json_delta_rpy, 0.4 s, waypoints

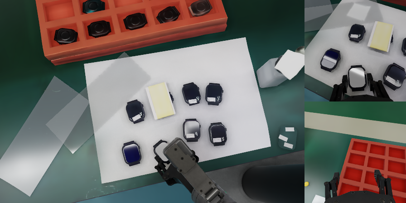R 469 -319 211, 78 25 -58, 29 -96 -2, 72. L 151 355 30, 63 34 -70, 48 -88 0, 42. Camera 120 403 768, 21 -5 -98, -20 -98 1

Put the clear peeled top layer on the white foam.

{"left": {"position": {"x": 0.6, "y": 0.1, "z": 12.8}, "rotation": {"roll": 0.3, "pitch": 1.2, "yaw": -8.1}, "grip": 0.19}}
